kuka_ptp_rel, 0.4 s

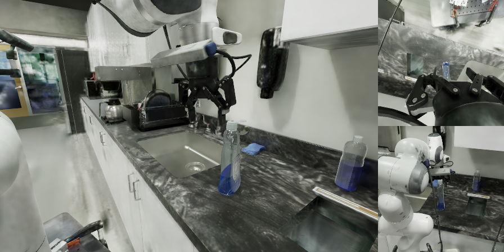R joints -9 -32 -14 -144 -12 118 -11, 368 -184 257, 8 -8 -99, 11 99 -7, 88. Camera -15 -391 372, 79 54 -27, 56 -83 0

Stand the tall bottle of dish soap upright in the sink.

PTP_REL {A1 1.67, A2 1.59, A3 -2.42, A4 -0.86, A5 3.48, A6 12.58, A7 -0.21}
